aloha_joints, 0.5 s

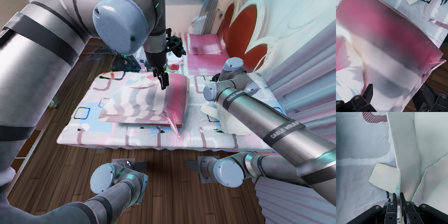R joints -76 -88 -116 -69 80 17, 458 -378 164, -1 -19 -98, -5 -98 19, 9. L joints -108 -88 -80 -101 89 47, 409 28 406, 1 -3 -100, -90 -43 0, 88. Camera 75 3 759, 44 -3 -90, -3 -100 2
[-1.883, -1.538, -1.400, -1.758, 1.549, 0.816, 1.00, -1.326, -1.528, -2.028, -1.210, 1.389, 0.299, 0.11]

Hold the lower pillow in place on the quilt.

[-1.884, -1.539, -1.397, -1.758, 1.549, 0.818, 1.00, -1.282, -1.689, -2.191, -0.883, 1.434, 0.338, 0.00]
